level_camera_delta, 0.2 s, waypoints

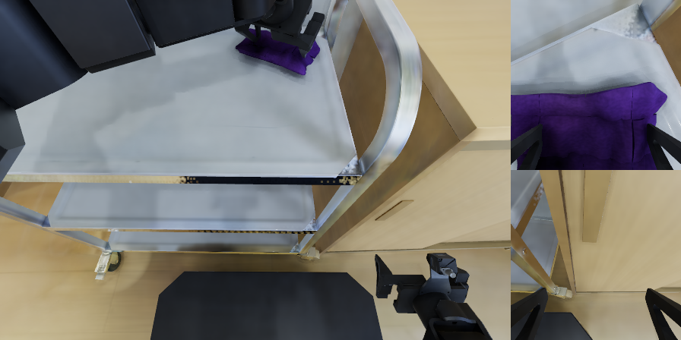R 307 501 79, 8 55 83, 99 -14 -1, 99. L 51 264 450, 20 90 39, 89 0 -46, 100. Base. Camera 289, 0 86 51, 100 0 0

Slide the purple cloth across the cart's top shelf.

R500500500500500500499 L495503505499501501499 B500500499
